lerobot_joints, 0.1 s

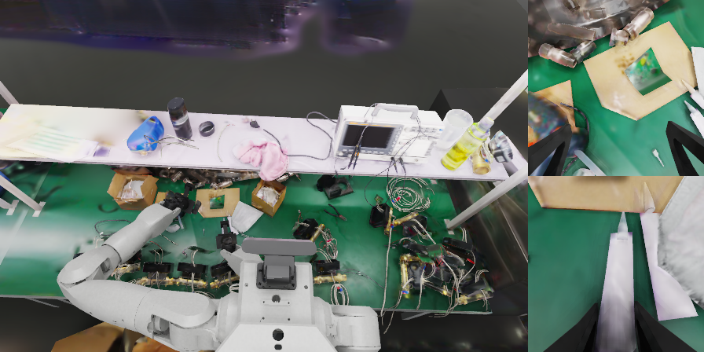R joints -11 3 54 77 -45 -30 -47, 481 237 18, 61 22 -76, 24 -97 -9, 34. L joints 49 74 -77 -97 77 27 -4, 595 405 168, 57 -21 -79, -37 -93 -1, 89. Camera -96 46 1502, 55 0 -84, 4 -100 3
{"right_j1.pos": -10.7, "right_j2.pos": 2.8, "right_j3.pos": 54.3, "right_j4.pos": 77.0, "right_j5.pos": -44.8, "right_j6.pos": -29.5, "right_j7.pos": -46.8, "right_grip.pos": 37, "left_j1.pos": 48.6, "left_j2.pos": 73.9, "left_j3.pos": -77.1, "left_j4.pos": -97.1, "left_j5.pos": 77.0, "left_j6.pos": 27.1, "left_j7.pos": -3.8, "left_grip.pos": 99}

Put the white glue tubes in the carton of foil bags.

{"right_j1.pos": -10.7, "right_j2.pos": 2.6, "right_j3.pos": 54.5, "right_j4.pos": 77.2, "right_j5.pos": -45.5, "right_j6.pos": -29.2, "right_j7.pos": -47.4, "right_grip.pos": 0, "left_j1.pos": 48.6, "left_j2.pos": 73.9, "left_j3.pos": -77.1, "left_j4.pos": -97.1, "left_j5.pos": 77.0, "left_j6.pos": 27.1, "left_j7.pos": -3.8, "left_grip.pos": 100}
